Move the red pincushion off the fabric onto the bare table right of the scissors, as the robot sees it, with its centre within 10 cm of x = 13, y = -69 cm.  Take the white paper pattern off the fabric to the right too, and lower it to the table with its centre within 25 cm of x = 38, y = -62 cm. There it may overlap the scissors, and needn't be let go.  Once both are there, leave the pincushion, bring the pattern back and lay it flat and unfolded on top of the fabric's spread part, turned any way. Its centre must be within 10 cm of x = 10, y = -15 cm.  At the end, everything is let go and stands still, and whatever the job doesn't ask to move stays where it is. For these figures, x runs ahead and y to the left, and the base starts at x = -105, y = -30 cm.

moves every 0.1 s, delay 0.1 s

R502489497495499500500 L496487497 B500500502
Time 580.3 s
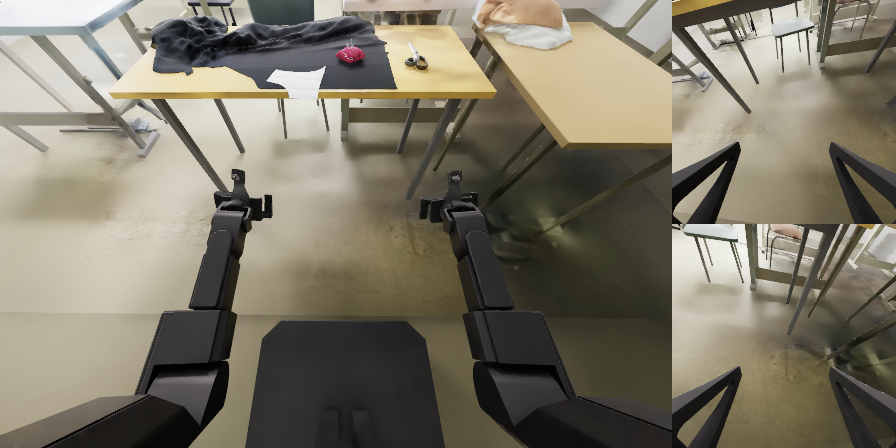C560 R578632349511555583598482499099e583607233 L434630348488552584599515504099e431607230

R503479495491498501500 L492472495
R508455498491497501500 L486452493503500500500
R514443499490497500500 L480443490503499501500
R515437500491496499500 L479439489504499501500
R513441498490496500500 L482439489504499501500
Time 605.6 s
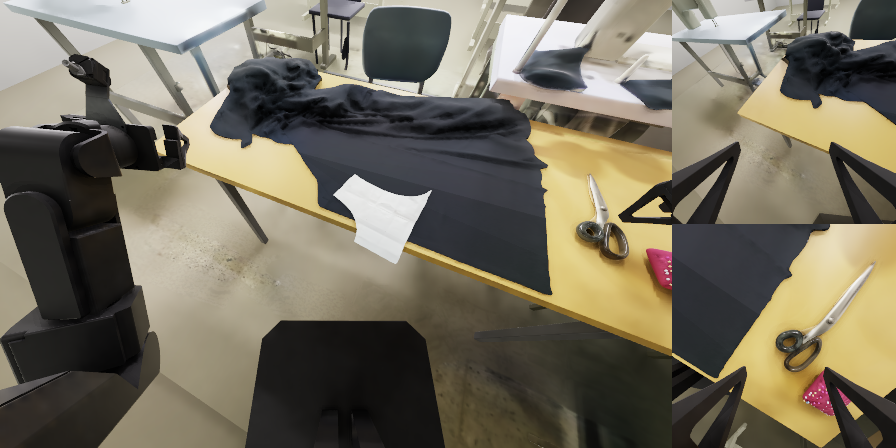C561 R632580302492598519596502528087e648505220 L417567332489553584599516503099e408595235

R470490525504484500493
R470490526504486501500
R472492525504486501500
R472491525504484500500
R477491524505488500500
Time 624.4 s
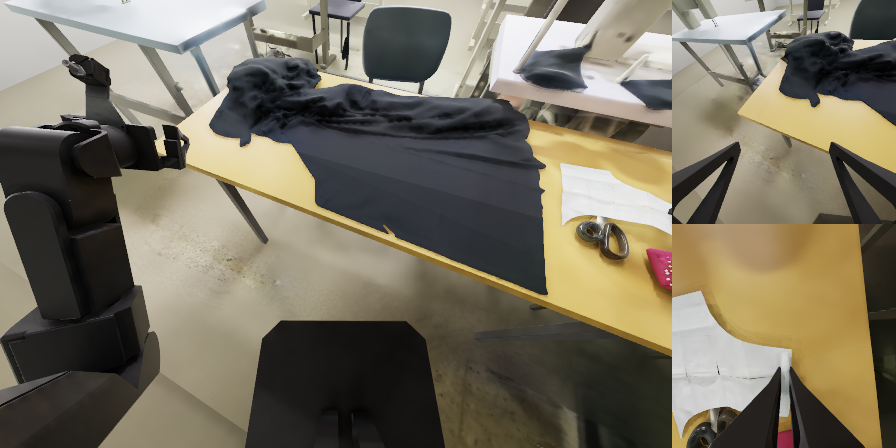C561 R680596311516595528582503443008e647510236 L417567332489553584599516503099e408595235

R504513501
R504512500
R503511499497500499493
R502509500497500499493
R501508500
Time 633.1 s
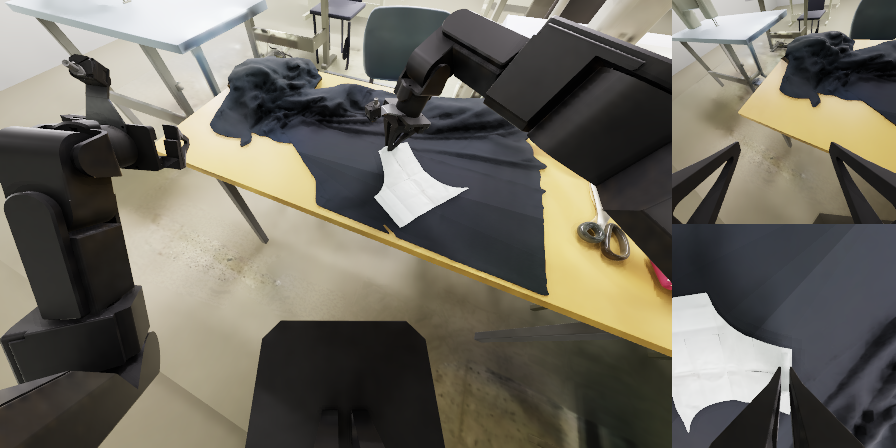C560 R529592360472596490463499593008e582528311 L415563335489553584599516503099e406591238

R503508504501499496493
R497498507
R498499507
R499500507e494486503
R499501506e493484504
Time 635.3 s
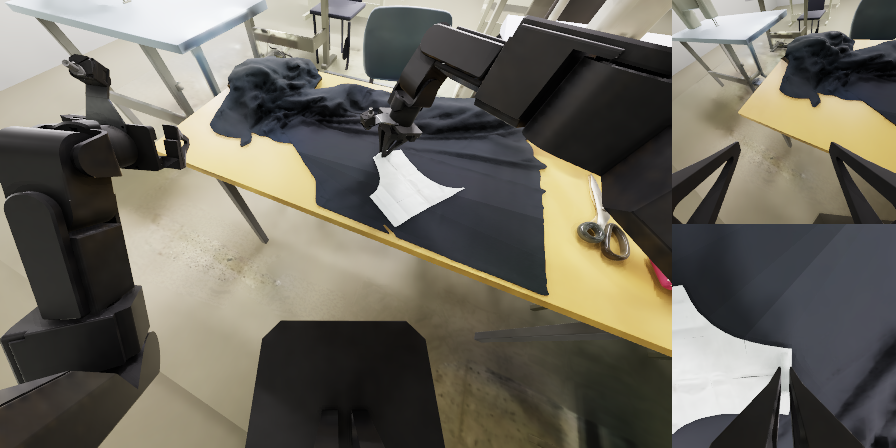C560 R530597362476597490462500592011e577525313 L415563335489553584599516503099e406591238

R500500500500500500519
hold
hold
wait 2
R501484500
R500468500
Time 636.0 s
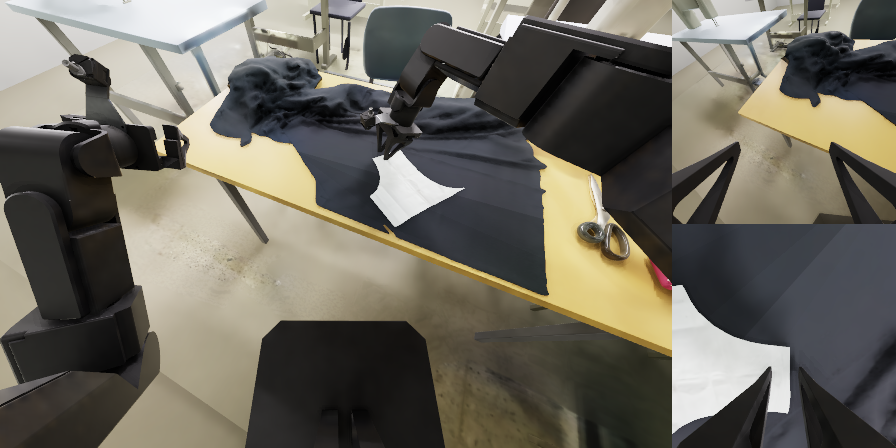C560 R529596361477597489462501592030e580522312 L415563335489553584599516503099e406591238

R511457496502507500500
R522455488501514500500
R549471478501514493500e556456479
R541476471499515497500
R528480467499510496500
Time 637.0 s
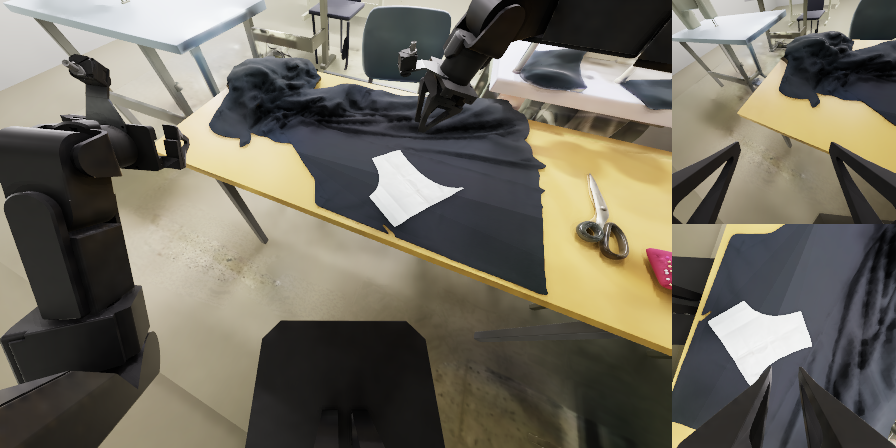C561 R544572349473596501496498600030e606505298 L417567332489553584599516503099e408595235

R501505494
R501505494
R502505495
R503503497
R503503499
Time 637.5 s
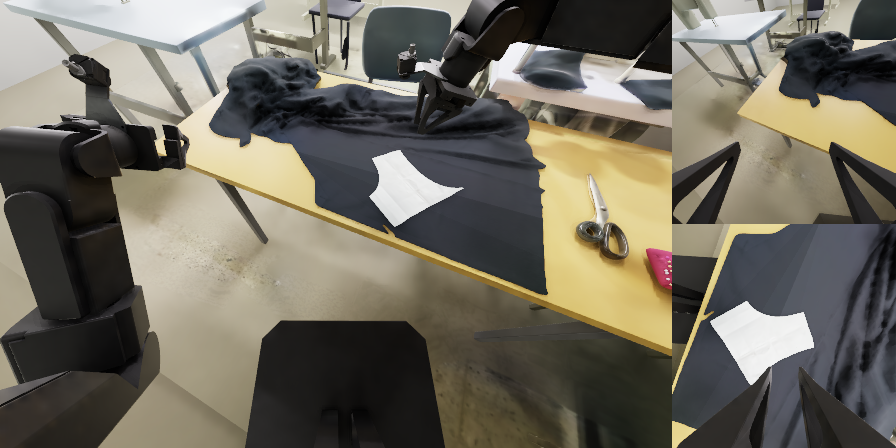C561 R544572348474596500495499600030e606505298 L417567332489553584599516503099e408595235

R501502499
R500502499
R500502499
R500502499
R500502500
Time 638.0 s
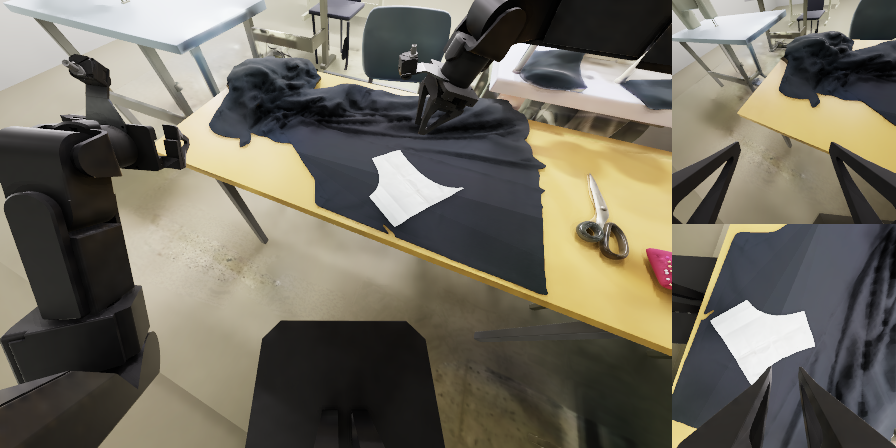C561 R544572348474596500496499600030e607505297 L417567332489553584599516503099e408595235

hold
hold
hold
hold
hold
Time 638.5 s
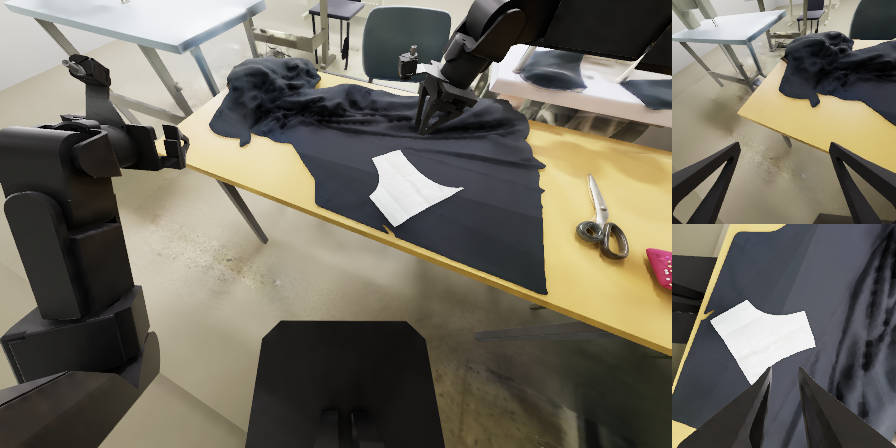C561 R544573348474596500496499600030e607505297 L417567332489553584599516503099e408595235

hold
hold
hold
hold
hold
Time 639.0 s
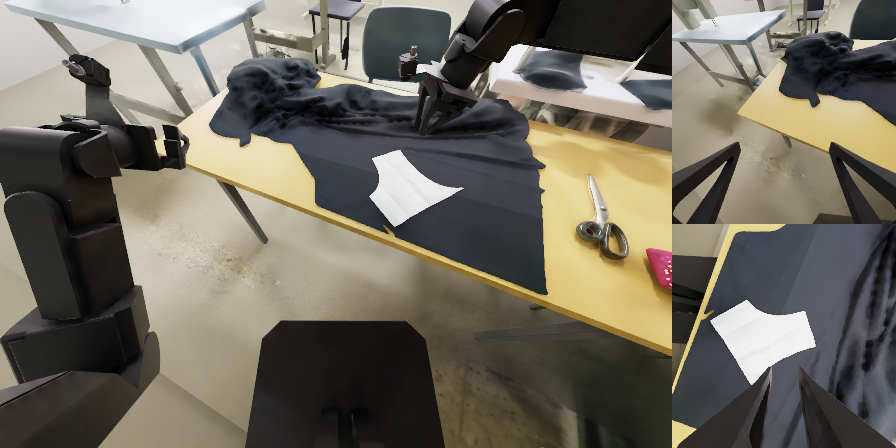C561 R544573347474596499496499600030e607505297 L417567332489553584599516503099e408595235

done
